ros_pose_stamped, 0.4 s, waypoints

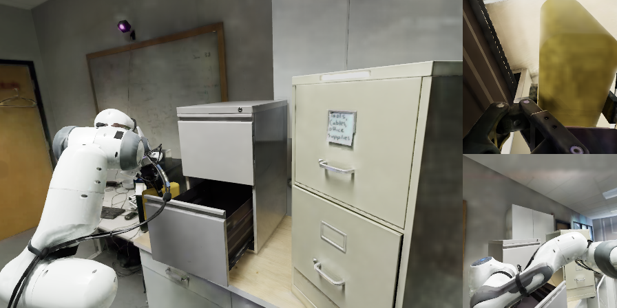R 595 408 271, 23 -7 -97, 19 98 -3, 61. Camera -165 -571 738, 80 55 -24, 56 -83 -5
pose: {position: {x: 0.5952, y: 0.4079, z: 0.2711}, orientation: {x: 0.091, y: 0.989, z: -0.026, w: 0.118}}
gripper: {position: 0.0614}

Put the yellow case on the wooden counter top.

pose: {position: {x: 0.6297, y: 0.4239, z: 0.1850}, orientation: {x: 0.114, y: 0.983, z: -0.017, w: 0.141}}
gripper: {position: 0.0214}
